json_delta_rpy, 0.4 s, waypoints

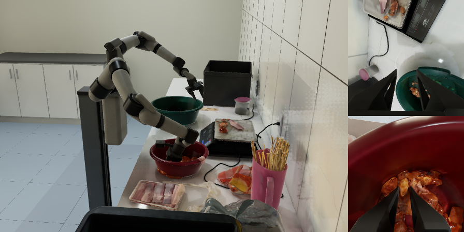R 302 -248 32, -47 -4 -88, -12 99 1, 25. L 428 331 209, 39 -1 -92, -85 -38 -36, 44. Camera 497 -1749 847, -10 93 -34, 99 11 0

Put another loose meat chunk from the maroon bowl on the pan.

{"right": {"position": {"x": -0.4, "y": -0.6, "z": -9.6}, "rotation": {"roll": 0.0, "pitch": 0.2, "yaw": -0.4}, "grip": 0.29}, "left": {"position": {"x": 0.1, "y": 0.2, "z": 0.1}, "grip": 0.51}}
